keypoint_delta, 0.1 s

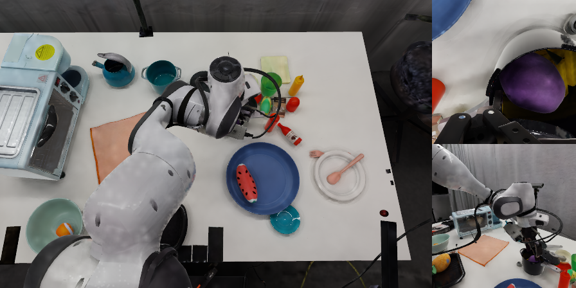R 47 794 366, 8 99 13, -94 3 34, 74. Camera 882, 0 95 32, 100 0 0

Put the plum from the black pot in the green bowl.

R501511505489501512497495505
